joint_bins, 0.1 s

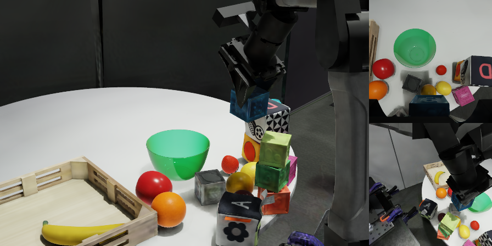R joints -51 106 98 -50 -14 -26, 291 -326 239, 50 -25 -83, -38 -93 5, 45. Camera -28 484 570, 46 -79 -41, -86 -50 0

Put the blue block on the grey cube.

134 134 121 141 128 128 136
